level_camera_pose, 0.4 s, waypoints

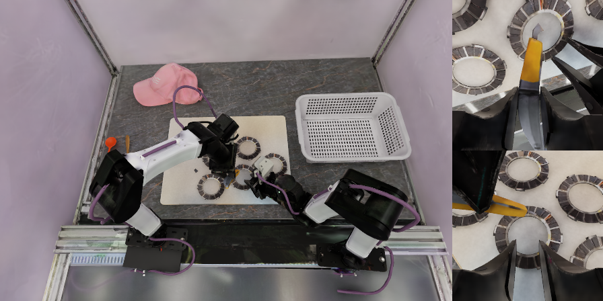R 24 902 350, -70 30 64, 68 0 74, 26. L -43 861 349, 29 95 8, 95 -27 -14, 25. Camera 945, -6 89 45, 100 6 0
R506725337430530564568500574026 L489715337529595508595473486025

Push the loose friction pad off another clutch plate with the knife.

R507728337432536563568500574026 L489717338529595508595473486000
